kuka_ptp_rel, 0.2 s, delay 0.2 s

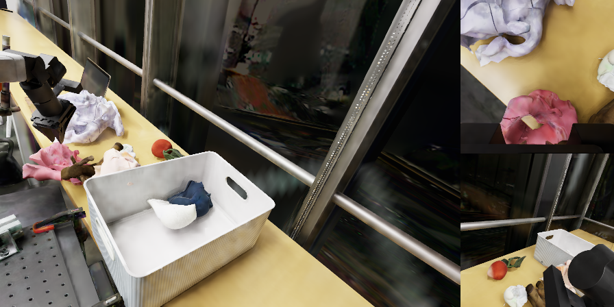R joints 51 137 131 -57 2 3, 339 415 111, 31 33 -89, 74 -67 1, 24. Camera 281 -387 560, 62 62 -49, 77 -60 22

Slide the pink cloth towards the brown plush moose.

PTP_REL {A1 0.05, A2 1.79, A3 -0.05, A4 1.55, A5 0.16, A6 0.52}
GRIP(25.1)
